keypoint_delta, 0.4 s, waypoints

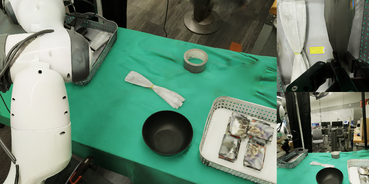R -316 881 860, 5 100 1, -91 4 41, 14. Camera 961, 0 83 56, 100 0 0

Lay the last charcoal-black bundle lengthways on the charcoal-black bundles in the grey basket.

R492563519492500500509500492
